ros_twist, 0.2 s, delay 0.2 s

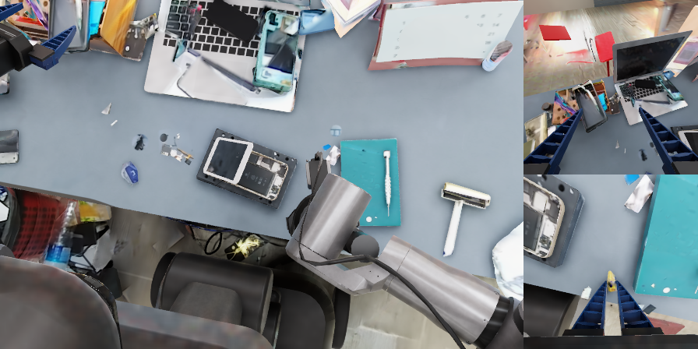R 189 -178 12, 3 2 -100, 29 -96 -1, 16. L 430 315 253, 76 -21 -61, -27 -96 0, 101. Camera 183 -169 863, 9 15 -98, 17 -98 -13

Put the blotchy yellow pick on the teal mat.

right_twist: {linear: {x: -0.024, y: -0.009, z: -0.004}, angular: {x: -0.04, y: 0.02, z: -0.11}}
right_gripper: {position: 0.012}
left_twist: {linear: {x: 0.000, y: 0.000, z: 0.000}, angular: {x: 0.00, y: 0.00, z: 0.00}}
left_gripper: {position: 0.101}
